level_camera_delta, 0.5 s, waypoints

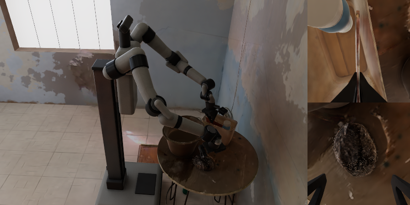R 305 1045 1028, -11 97 23, 92 0 40, 88. L 362 1015 1279, 17 97 -19, -73 0 -68, 3. Base. Camera 1150, 0 56 83, 100 0 0

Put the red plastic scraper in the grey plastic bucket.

R500500500500500500501 L501359499499526497497 B500500500
